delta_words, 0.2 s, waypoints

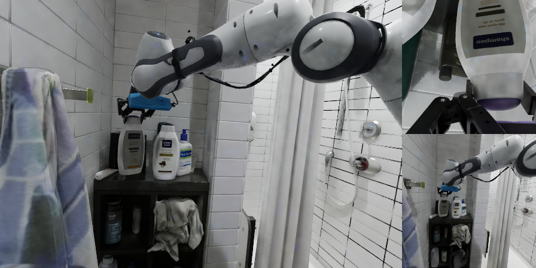R -265 41 763, -36 77 53, -83 0 -56, 57. Camera 269, 1 9 100, 100 -8 0

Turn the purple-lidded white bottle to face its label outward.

R right 13 down 1 away 5 cw 16 close 39
